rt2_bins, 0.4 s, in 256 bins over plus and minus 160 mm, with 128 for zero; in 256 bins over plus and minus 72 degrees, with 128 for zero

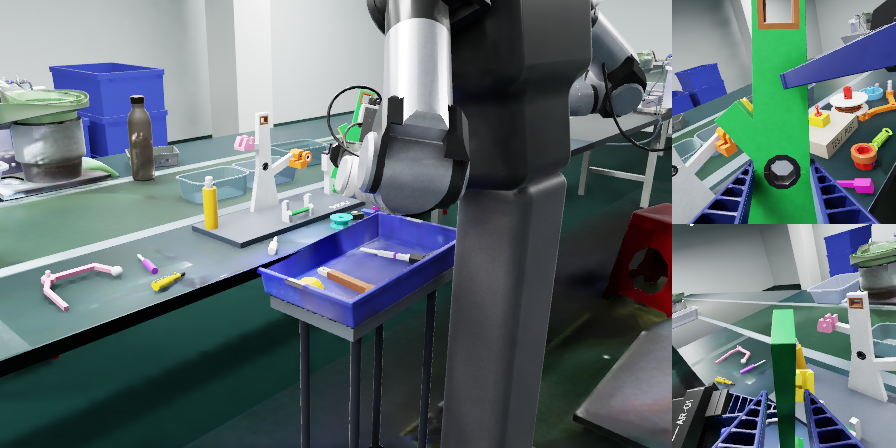R 286 -15 245, 64 77 -3, 74 -63 -23, 29. L 287 16 185, 72 -70 3, -68 -70 -21, 42. Camera -569 1004 473, 64 -69 -33, -73 -68 1

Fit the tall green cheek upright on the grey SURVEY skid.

0 131 133 128 128 128 128 187 128 128 128 128 128 128 255
